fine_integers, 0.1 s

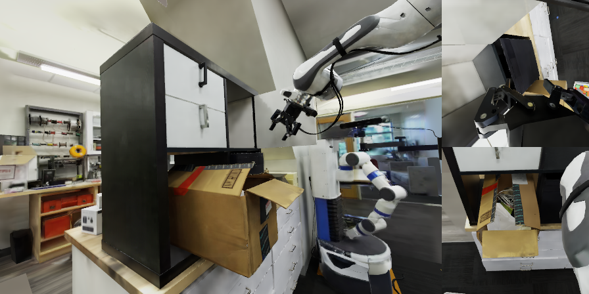R 612 -308 445, 63 -15 -76, -70 31 -65, 88. Camera 367 522 356, 57 -82 6, -82 -57 -5
61166,-30763,44474,-14474,21266,-7034,8820

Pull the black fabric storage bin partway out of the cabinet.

65407,-31088,42387,-15471,20534,-7077,8817
